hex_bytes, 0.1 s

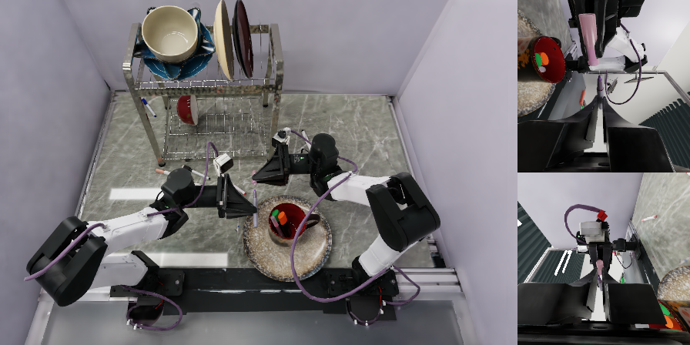R 8 725 417, -100 1 -3, 1 100 -2, 10. L -3 720 321, 100 -1 3, -1 -100 -1, 10. Camera 956, 2 86 51, 100 -2 0

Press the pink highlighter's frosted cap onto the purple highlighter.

800800800800800800FFF800800800800800800FFF
